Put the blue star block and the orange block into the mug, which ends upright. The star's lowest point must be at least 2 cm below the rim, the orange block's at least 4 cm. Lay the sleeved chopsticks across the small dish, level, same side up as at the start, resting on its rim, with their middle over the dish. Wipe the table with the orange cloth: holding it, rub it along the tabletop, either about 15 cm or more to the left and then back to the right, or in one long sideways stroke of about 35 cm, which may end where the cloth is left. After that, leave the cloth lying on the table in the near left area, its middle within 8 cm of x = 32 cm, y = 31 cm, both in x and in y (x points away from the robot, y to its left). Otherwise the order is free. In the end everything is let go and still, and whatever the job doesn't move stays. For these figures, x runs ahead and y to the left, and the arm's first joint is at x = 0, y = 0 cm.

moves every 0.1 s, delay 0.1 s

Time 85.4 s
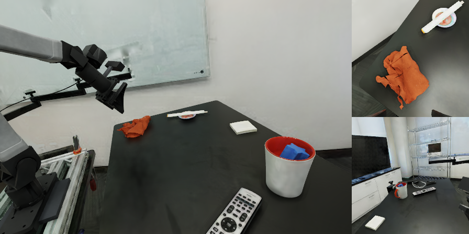C524 R430557411535581547574507433074

hold
hold
hold
hold
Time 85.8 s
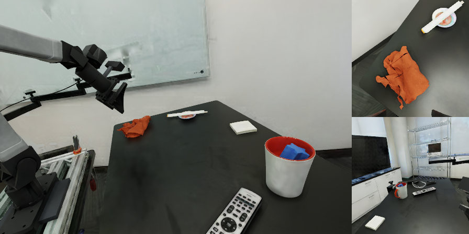C524 R430557411535581547574507433074

done
